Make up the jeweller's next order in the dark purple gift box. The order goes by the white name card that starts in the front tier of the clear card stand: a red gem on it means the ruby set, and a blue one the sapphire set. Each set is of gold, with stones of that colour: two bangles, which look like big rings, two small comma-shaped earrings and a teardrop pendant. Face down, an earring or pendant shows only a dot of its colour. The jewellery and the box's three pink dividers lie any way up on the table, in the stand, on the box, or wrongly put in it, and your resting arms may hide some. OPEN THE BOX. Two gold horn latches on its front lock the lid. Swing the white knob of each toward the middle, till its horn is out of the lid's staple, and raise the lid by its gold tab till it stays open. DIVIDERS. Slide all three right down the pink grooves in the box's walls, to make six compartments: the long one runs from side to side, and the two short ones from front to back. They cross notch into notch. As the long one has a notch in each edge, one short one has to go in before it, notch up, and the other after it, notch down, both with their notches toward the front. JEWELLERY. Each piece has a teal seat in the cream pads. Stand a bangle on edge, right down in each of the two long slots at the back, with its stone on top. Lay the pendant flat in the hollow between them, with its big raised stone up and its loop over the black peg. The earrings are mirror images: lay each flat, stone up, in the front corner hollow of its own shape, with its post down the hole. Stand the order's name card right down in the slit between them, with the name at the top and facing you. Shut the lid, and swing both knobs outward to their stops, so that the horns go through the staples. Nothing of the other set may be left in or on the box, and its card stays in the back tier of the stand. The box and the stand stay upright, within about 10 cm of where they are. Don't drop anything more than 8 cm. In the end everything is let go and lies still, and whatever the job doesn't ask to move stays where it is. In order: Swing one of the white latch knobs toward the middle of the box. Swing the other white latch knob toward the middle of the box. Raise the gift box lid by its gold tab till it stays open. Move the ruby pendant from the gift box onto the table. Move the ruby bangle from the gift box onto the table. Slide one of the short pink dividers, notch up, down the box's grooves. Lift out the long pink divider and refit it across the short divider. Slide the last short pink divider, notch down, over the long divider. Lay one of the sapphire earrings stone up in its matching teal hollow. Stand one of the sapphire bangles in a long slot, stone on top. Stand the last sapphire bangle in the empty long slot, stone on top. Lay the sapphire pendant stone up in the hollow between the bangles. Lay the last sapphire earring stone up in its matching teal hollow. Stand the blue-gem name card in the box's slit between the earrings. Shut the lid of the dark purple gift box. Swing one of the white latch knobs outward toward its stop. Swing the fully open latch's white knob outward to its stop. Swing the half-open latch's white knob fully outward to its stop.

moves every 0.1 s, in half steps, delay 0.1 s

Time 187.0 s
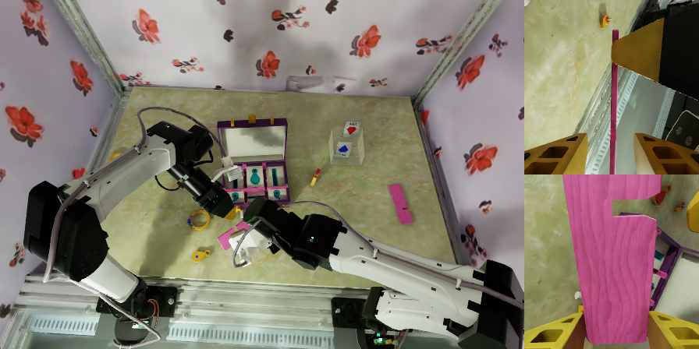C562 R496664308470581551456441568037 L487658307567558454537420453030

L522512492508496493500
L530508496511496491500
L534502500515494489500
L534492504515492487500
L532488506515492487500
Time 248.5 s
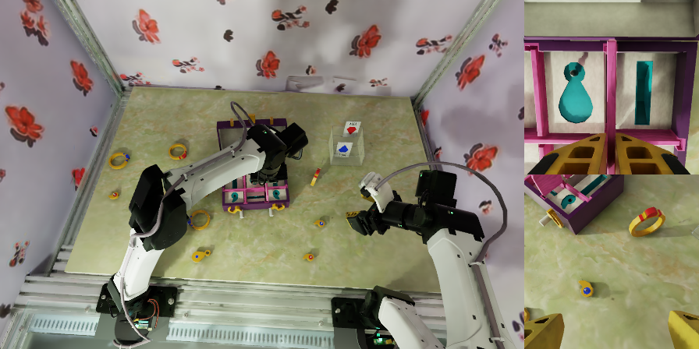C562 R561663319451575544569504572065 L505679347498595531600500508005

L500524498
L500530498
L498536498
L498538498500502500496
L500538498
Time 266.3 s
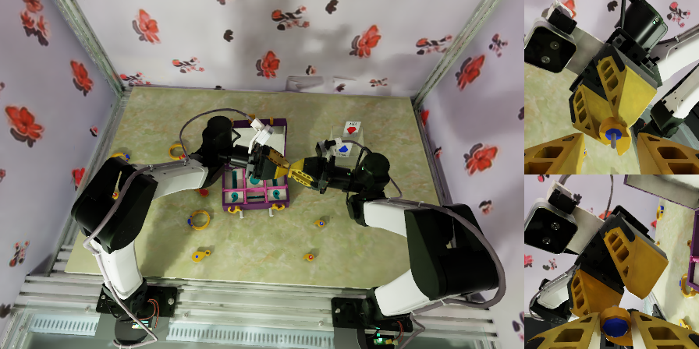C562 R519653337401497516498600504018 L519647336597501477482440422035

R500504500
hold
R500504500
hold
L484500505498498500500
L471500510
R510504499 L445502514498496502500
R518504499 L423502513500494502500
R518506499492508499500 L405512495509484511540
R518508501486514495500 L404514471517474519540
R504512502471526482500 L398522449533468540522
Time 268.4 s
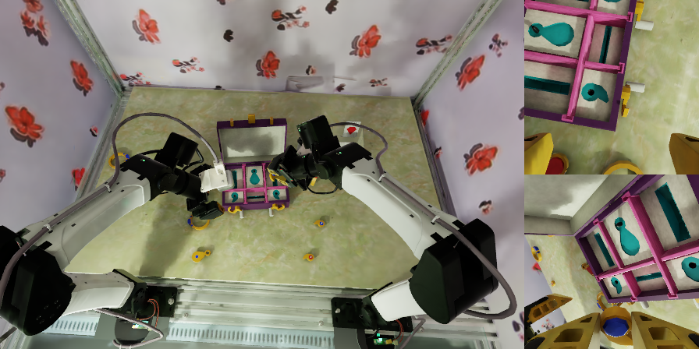C562 R511667339443580520570560461018 L475673324553584511520500402077

R533590482474468392500 L390590446497568596500
R541582481480474415500 L405566455493558579500
R547578483483482435500 L421544461492548561500
R549562483487492457500 L442522472493530539500
R536546493492496472500 L458512473492518525500
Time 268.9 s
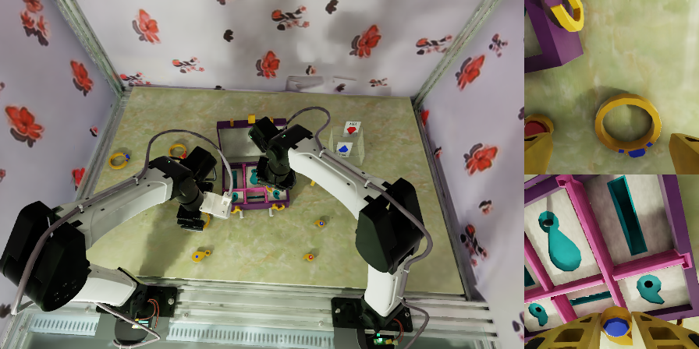C562 R512681337486599505595515472018 L462688318511599503484505401077

R526530498495500482500 L470508474489508515500
R520526497493500486500 L476506472489506511500
R518526495493500486500 L478506469487504511500
R518526495491502489500 L478506469487502509500
R518526495491502489500 L482506471489502509500
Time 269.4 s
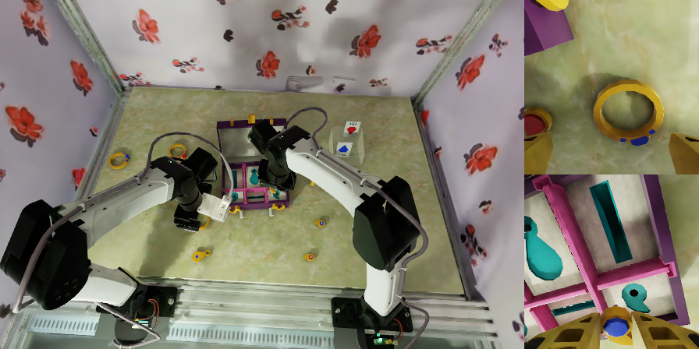C562 R514682338490599505596511474018 L460689317506600503479504402077

R516526495491502489500 L486506477490500507500
R516522495493502490500 L491506485494500504500
R512510495495502492500 L493506488
R508500497 L495506492
R504498500 L498504496
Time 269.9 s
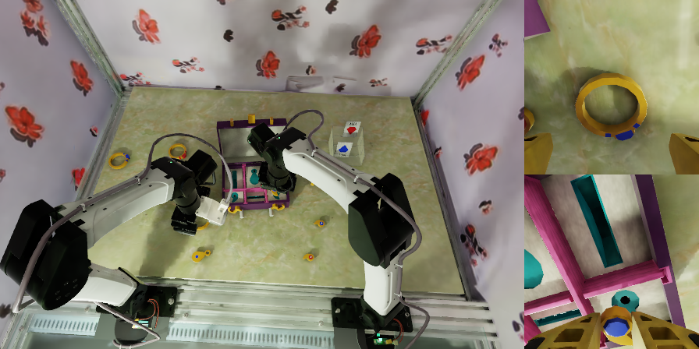C562 R515685337495600502596505473018 L458689314503600499478500402077

hold
hold
R496498504
R496496504
R498498502
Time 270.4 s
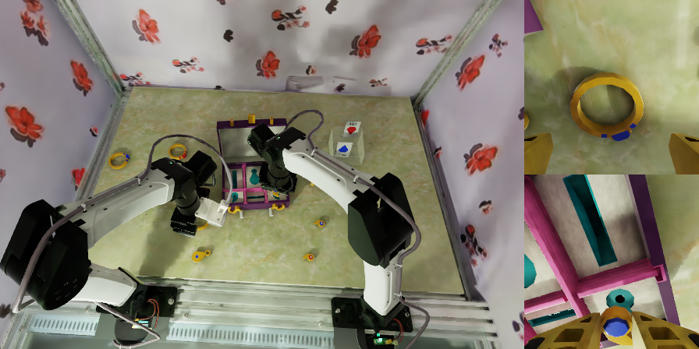C562 R516685336496600501596504473018 L458689314502600498478499402077

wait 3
R502502502
R508504503498502500500
R508506503496502498500
R508508503
R508508503
R510504501
R508502501
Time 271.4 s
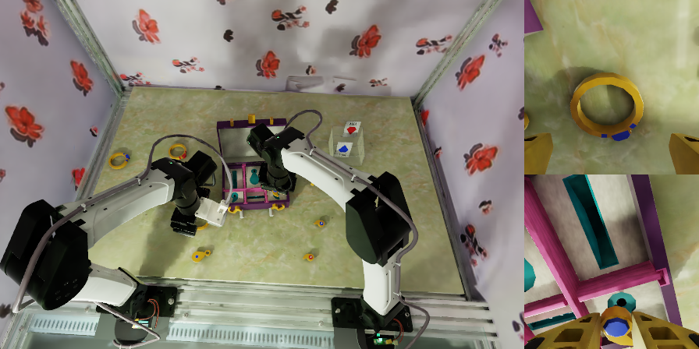C562 R516686337497600500596503473018 L458689314502600498478499402077

R508502501
R508502501
R508504501
R508510499496502498500
R506514498
R504518496494500496500
R504518496494500496500
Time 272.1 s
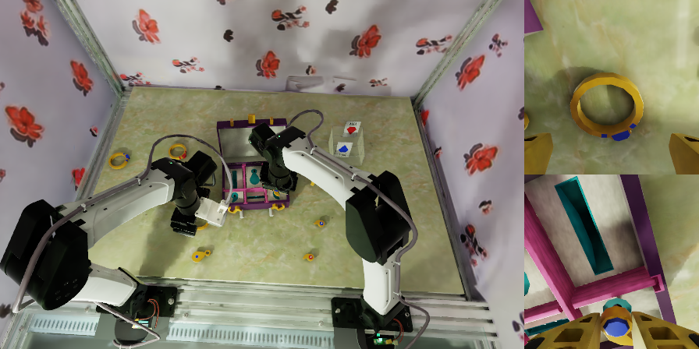C562 R517687337497600500596503472018 L458689314502600498478499402077

R504516496494500496500
R500500500500500500500
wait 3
R500496500
R500492500
R500484500
R500476500
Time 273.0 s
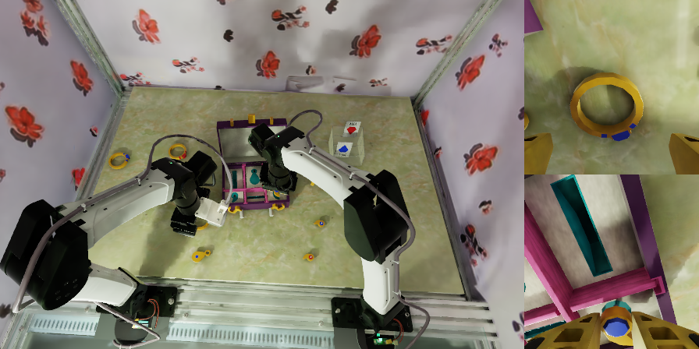C562 R517687337498600499596502472018 L458689314502600498478499402077

R498482498
R498490498502498504500
R500498496
R500502496
R498500496
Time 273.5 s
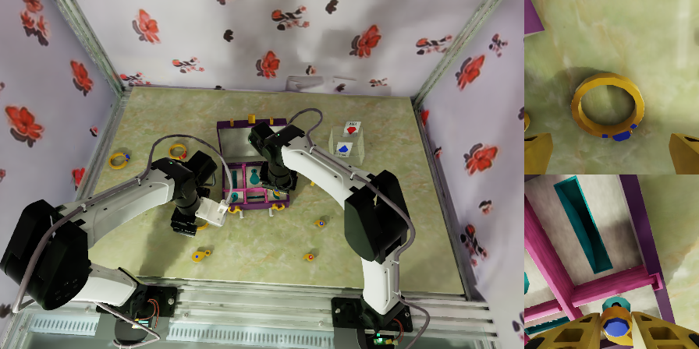C562 R517687337498600498596501472018 L458689314503600499478499402077

R496498500
R494494502504500506500
R494494502504500506500
R494494502504498506500
R494494502504498506500
R494492502504500506500
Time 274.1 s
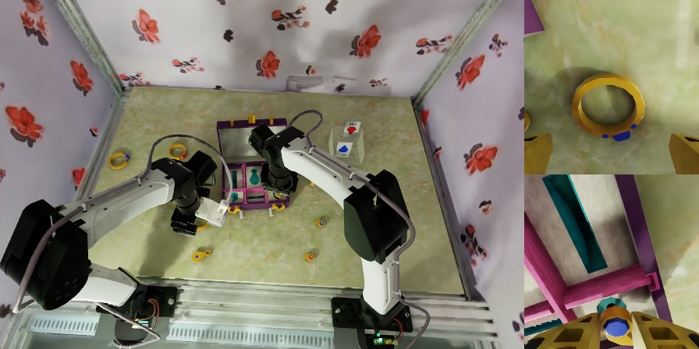C562 R517687336499600498596501472018 L458689314503600499478499402077

R494492502504500506500
R494492502
R494492502
R494492502
R496492500
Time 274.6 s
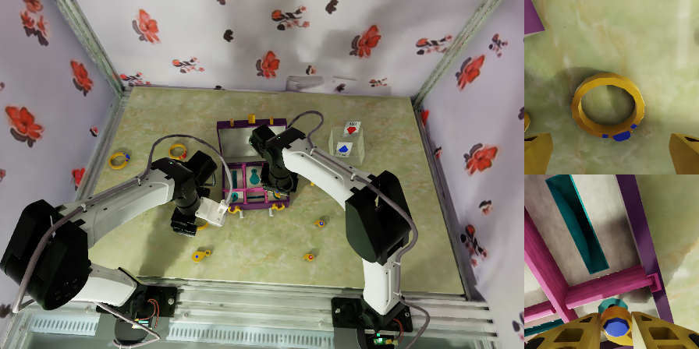C562 R517687337497600499596502472018 L458689314503600499478499402077

R498494498
R498494498
hold
hold
hold
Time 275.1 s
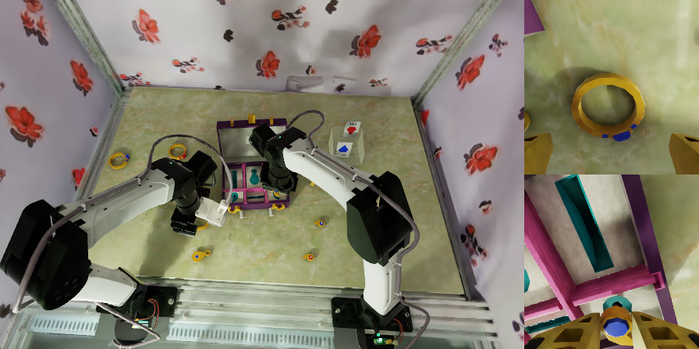C562 R517687337496600500596504472018 L458689314503600499478499402077

R498498496500498498500
R494498494
R494498494
R496498494
R498498496
R498498496
R498498496
R498502496498498496500
R498506496
R500510496
R500514494496498494500
R500518494496498494500
R500522494494498494500
R500526494493498492500
R501526492491498493500
R501528492491498493500
R501528492491498493500
R499528492491498493500
R501528492491498493500
R501528492491498493500
R501524492493498492500
R500516496496498494500
R500506500
hold
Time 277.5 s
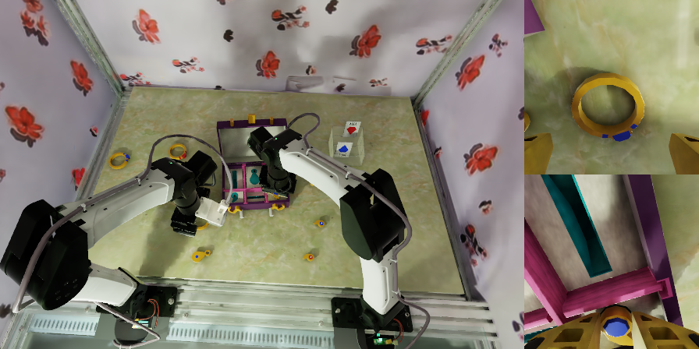C562 R516690336499600497596500473018 L458689314503600499478499402077

hold
hold
R502502498500500498514 L500506500
R502502498500500498507 L500514500498498502500
L502530502498496502500
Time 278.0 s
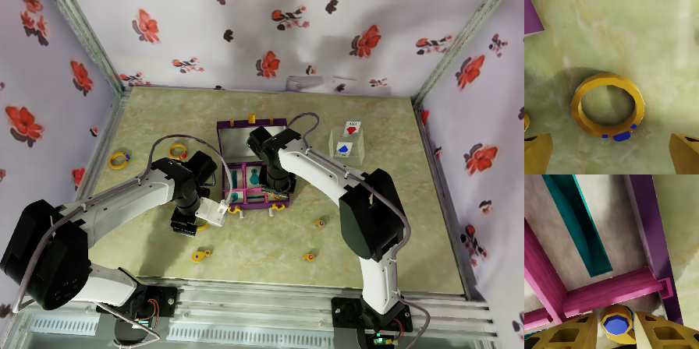C562 R516690336499600496596500473025 L458690314503600499478499402077

L504544506498492504500
R504494502 L504550506500492504500
R504486502 L505546508502494502500
R504468502 L505532510
R502452502 L505522512
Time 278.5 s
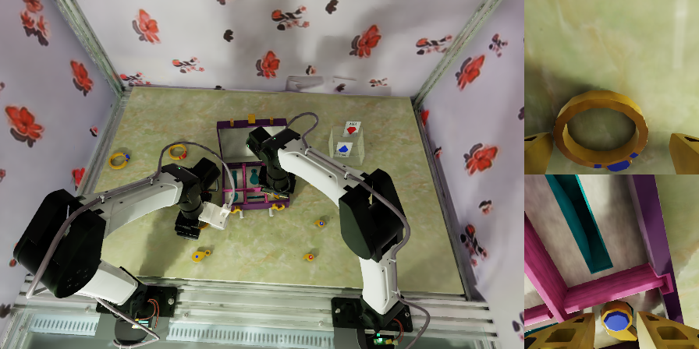C562 R516689335500600496596499473025 L458697313500600496481497402077

R504452502 L505514510
R506458498 L502508506
R508474495 L500508506
R508482495 L500508506
R506486498 L500508506
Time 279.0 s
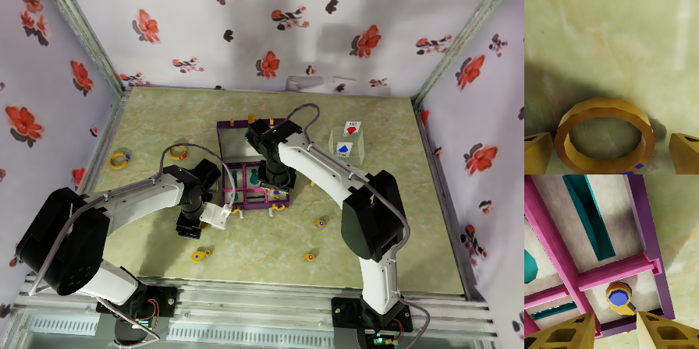C562 R516683336500600496596499473025 L458699314501600497482497402077

R504488500 L500508506
R504488502 L500508506502498500477
R502488502 L500508506502498500477
R502488502 L500508502500498500488
R502488502 L498508500500498502495
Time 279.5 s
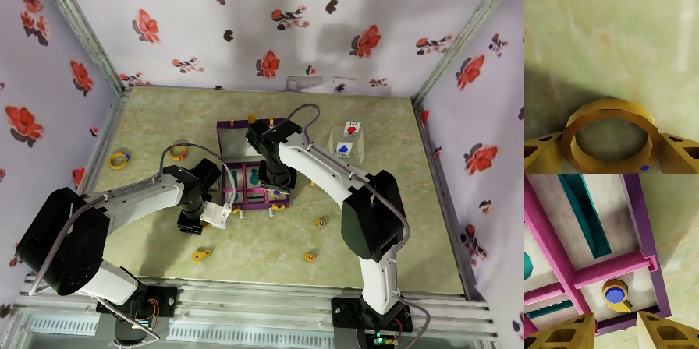C562 R516683335500600495596498473025 L459699315501600499482499402060

R502488504 L498508500500498502495
R500488504 L498508500498498502495
R500488502 L498508500498500502505
R500490502 L498506500
R502492502 L498498500
R500492500 L498488500
R500494500 L498468502498496500500
L496450504498492500500
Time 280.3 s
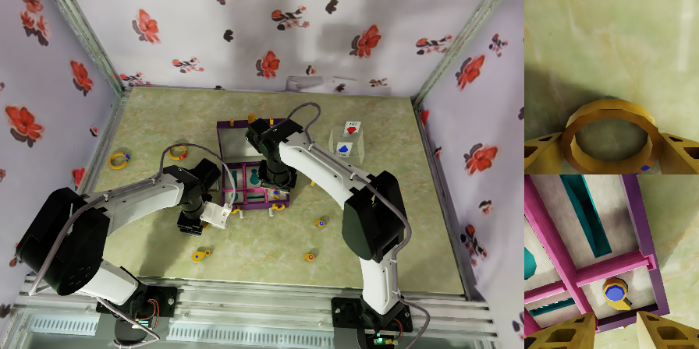C562 R516682336500600496596499473025 L459699315501600499482499402060

L503436510489470493500
L509430513481450487500
L515428515469424480500
L521434509456408475500
L526440500444398474500
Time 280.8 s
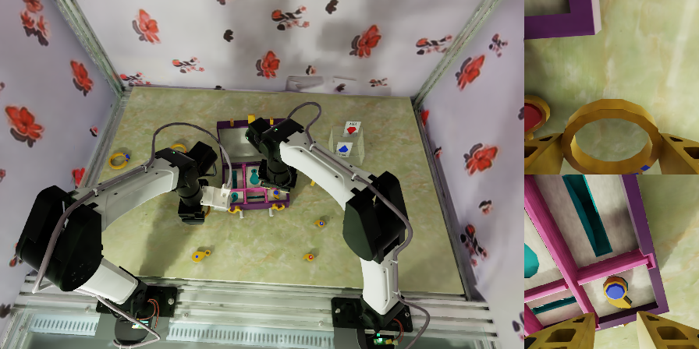C562 R516682336500600496596499473025 L460689322508600496507496400060

L530438496438392472500
R492486499504500502513 L534432496434390473500
R484468499506500504513 L536428497432390473500
R464424503515502507507 L538430497428390475500
R442382502523504510500 L540432499424390475500
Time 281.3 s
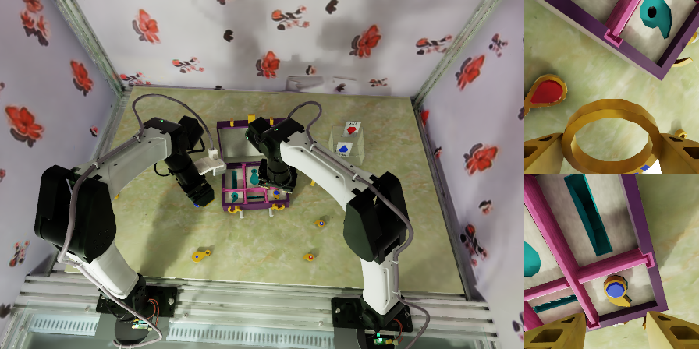C562 R516680336499600498596500473037 L463681330530594481562466430060

R426352501529506514500 L542440501420392476500
R427344493527508514500 L542446505416392474500
R427380491527510516500 L543452509412396474500
R425430491525512514500 L543452517410398474500
R411522494521514517500 L544450523406402475500
